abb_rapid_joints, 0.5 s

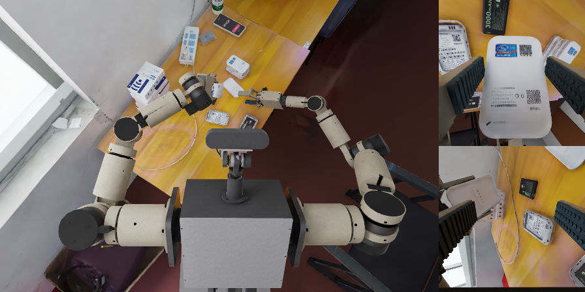R joints 5 74 46 -64 93 52 24, 542 -63 125, 30 85 -43, -3 -44 -90, 75. L joints -58 105 12 -42 -100 64 -136, 569 58 141, 36 -28 -89, 90 -15 41, 63. Camera -20 50 1215, 30 -1 -95, 0 -100 1
T_ROB_R: MoveAbsJ [5.0,73.8,46.4,-63.6,92.7,51.7,23.7], vmax, fine, tool0;
T_ROB_R: g_MoveTo 75.2;
T_ROB_L: MoveAbsJ [-58.1,105.3,11.6,-41.5,-100.1,63.6,-135.7], vmax, fine, tool0;
T_ROB_L: g_MoveTo 62.5;

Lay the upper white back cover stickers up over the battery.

T_ROB_R: MoveAbsJ [8.3,59.2,31.3,-81.4,88.2,46.2,-4.6], vmax, fine, tool0;
T_ROB_R: g_MoveTo 75.4;
T_ROB_L: g_MoveTo 59.6;
